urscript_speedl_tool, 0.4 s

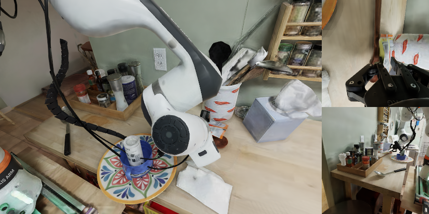R 129 418 424, 38 64 67, 33 -77 55, 28. Camera 469, -5 58 82, 100 8 0

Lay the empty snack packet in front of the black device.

speedl(in_tool([0.001, -0.001, 0.000, 0.01, 0.00, 0.00]), a=5)
rq_move(255)
